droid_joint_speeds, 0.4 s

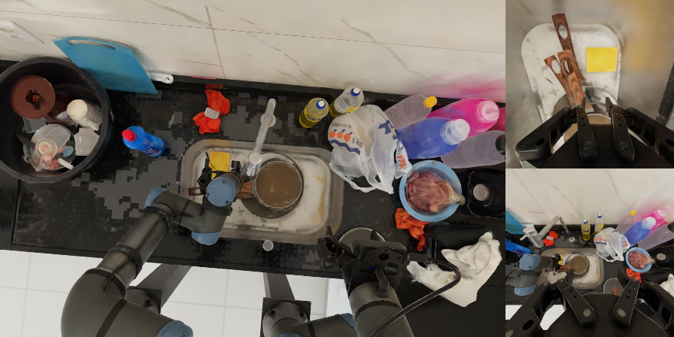R joints -72 -54 -111 -76 81 14, 375 -314 621, 51 -1 -86, 0 -100 1, 87. L joints -107 -119 -122 -21 88 -106, 472 -46 140, 14 -8 -99, 99 -3 14, 40. Camera 456 -100 1331, 5 0 -100, 8 -100 0

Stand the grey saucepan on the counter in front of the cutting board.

[0.00, 0.00, 0.00, 0.00, 0.00, 0.00, 0.01, -0.17, 0.02, -0.02, -0.02, -0.03, 0.92, 0.55]
